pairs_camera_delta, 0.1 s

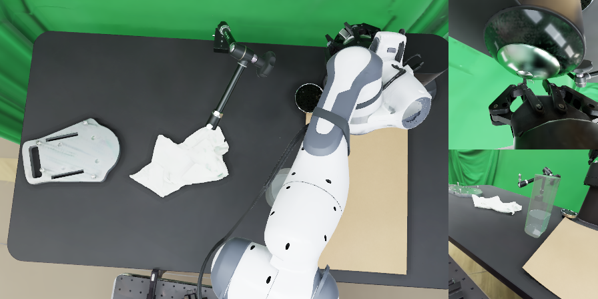R 276 -279 1179, -25 -62 74, -83 53 16, 42. Camera 1426, -1 -16 -99

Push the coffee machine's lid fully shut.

position x=+8 y=+0 z=-1 rotation rx=+0.2 ry=+0.5 rz=+0.6 grip=+1
